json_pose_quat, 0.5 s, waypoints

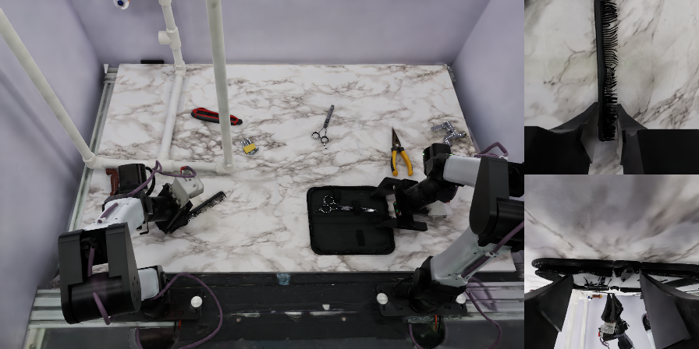R 230 -248 15, 2 39 -92, -100 -2 -3, 84. L 219 265 18, 38 -54 -75, -81 -58 1, 22. Camera -193 82 942, 50 -2 -86, -2 -100 1
{"right": {"position": [0.230, -0.248, 0.015], "rotation": [0.150, -0.702, 0.684, 0.129], "gripper": 0.084}, "left": {"position": [0.219, 0.265, 0.018], "rotation": [0.164, 0.832, -0.426, 0.314], "gripper": 0.022}}

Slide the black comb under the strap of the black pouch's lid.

{"right": {"position": [0.226, -0.252, 0.007], "rotation": [0.129, -0.703, 0.688, 0.125]}, "left": {"position": [0.213, 0.269, 0.039], "gripper": 0.014}}
